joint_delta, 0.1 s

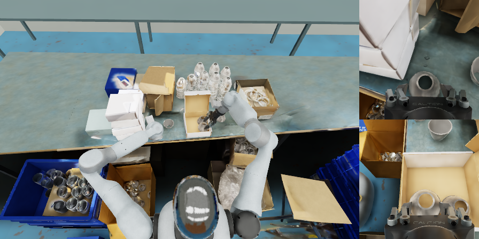R joints -128 -69 61 50 80 5 -69, 635 -149 74, 0 47 -88, 100 2 1, 56. L joints -38 -49 76 -94 -152 9 -71, 607 211 35, 44 16 -88, 34 -94 0, 69. Camera -90 46 1227, 56 -2 -83, -5 -100 -1

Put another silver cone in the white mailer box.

R479500497497497508515495 L504496499507502500502492
